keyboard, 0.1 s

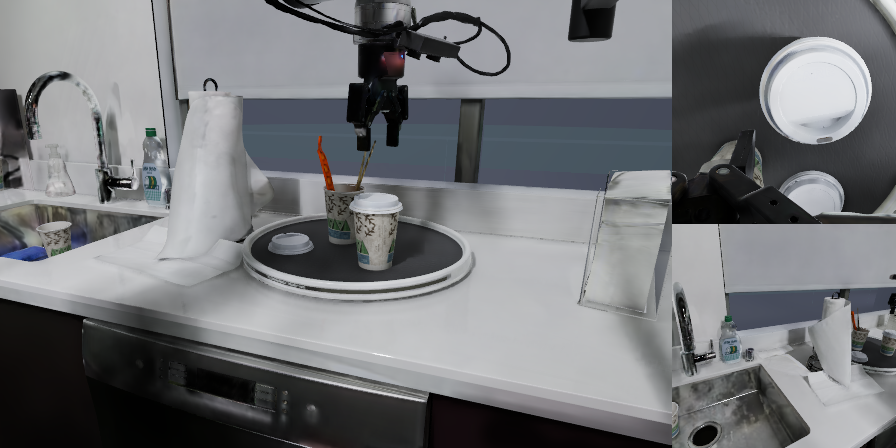R 71 83 752, -1 100 0, -60 0 -80, 84. Camera 310, 0 27 96, 100 0 0

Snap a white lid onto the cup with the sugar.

esc
